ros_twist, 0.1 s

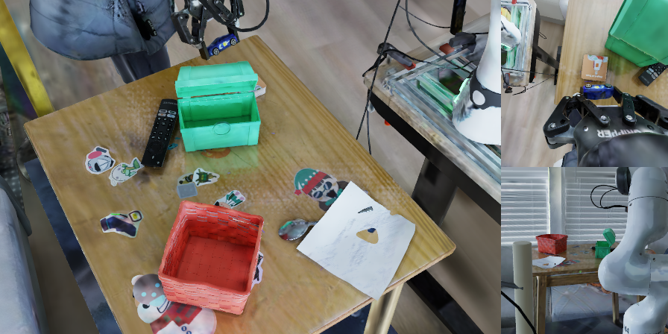R 553 -261 60, -8 37 -93, 99 13 -3, 68. Camera 968 502 783, -33 -53 -78, -85 53 1

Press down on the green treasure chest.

twist: {linear: {x: 0.019, y: 0.026, z: 0.241}, angular: {x: -0.47, y: 0.13, z: -0.29}}
gripper: {position: 0.027}
